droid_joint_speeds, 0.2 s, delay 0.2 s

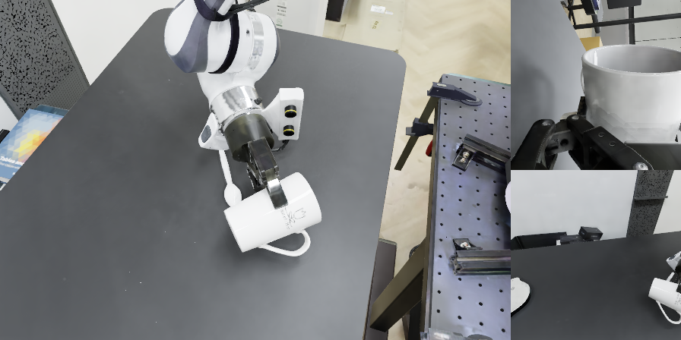R joints -18 52 11 -102 39 87 -61, 415 144 99, -59 78 -19, -3 21 98, 79. Camera 370 436 620, 16 -56 -81, -96 -28 0

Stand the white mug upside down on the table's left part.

[-0.02, -0.02, 0.19, 0.02, 0.04, 0.16, -0.54, 0.57]
